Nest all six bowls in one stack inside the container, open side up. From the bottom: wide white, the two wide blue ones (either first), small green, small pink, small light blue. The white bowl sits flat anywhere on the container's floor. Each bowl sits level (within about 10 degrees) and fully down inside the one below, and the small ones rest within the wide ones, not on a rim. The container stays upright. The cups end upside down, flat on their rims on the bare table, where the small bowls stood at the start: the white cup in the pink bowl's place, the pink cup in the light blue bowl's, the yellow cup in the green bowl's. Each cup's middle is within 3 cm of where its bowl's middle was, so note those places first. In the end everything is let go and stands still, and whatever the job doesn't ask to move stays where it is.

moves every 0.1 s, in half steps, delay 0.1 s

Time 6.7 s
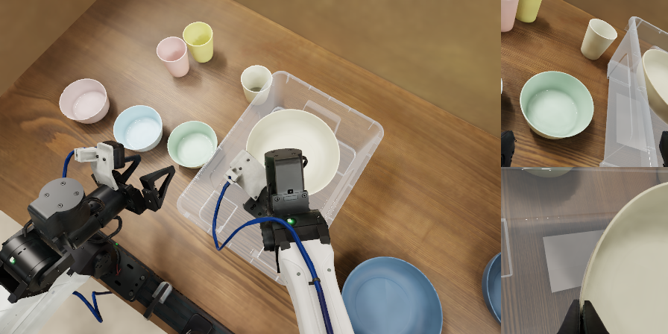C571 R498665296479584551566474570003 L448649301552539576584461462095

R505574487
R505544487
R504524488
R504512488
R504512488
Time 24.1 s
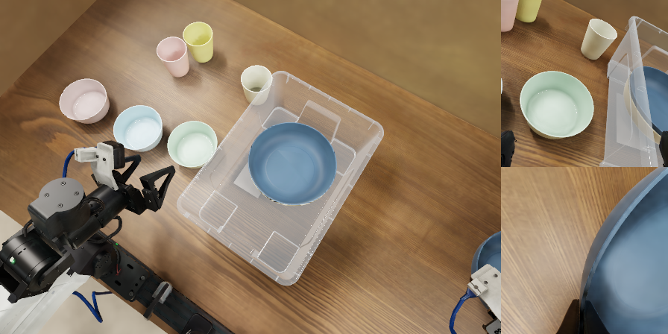C571 R605667235519597512579478557004 L448649301552539576584461462095

R367412568503490493497
R368416565502490496497
R369416564503492493497
R371414563504492492497 L497506507481484501469
R374408568506494491497 L496512515462466502469
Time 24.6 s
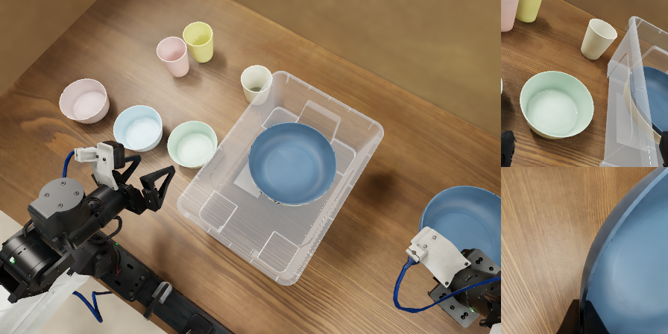C571 R575653250516598513570479568004 L448650301552540576584461463087

R378400570509496492497 L490510524442446501485
R383396574512496489497 L481498535436426498500
R380406576515496490497 L478494542431418495500
R378420577513494491497 L484492540430420490500
R376448581510492493497 L490492538429424486500
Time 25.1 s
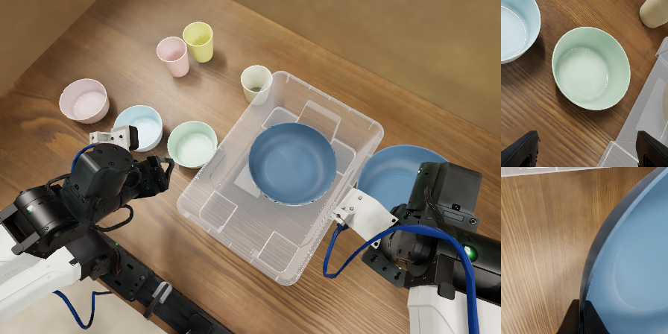C571 R546639265515598515561479576004 L447656304524577560593464510065

R376472581507490495497 L500496534429432481500
R375494580505488497497 L511514534431444477500
R375502580507486495497 L519530531434452475500
R387532572507488495497 L525544522456470479500
R398558566508490497497 L527550515477484484500
